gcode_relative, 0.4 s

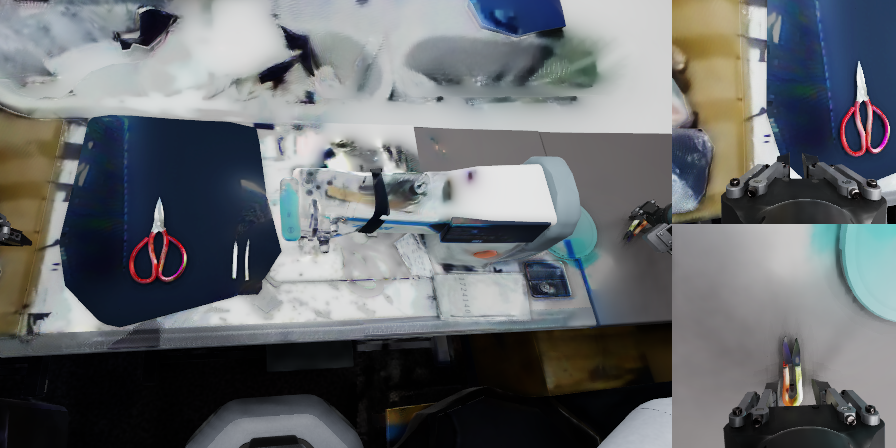R 490 -848 13, 29 -35 -89, 79 61 2, 37. L 417 386 141, 9 -25 -96, -3 -97 25, 14. Camera 152 3 829, 39 -15 -91, -7 -99 14

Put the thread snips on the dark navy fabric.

T1 G91 G1 X-0.4 Y-1.0 Z-2.0 A-0.1 B0.3 C0.7 S0.0
T2 G91 G1 X0.0 Y0.0 Z0.0 A0.0 B0.0 C0.0 S15.0
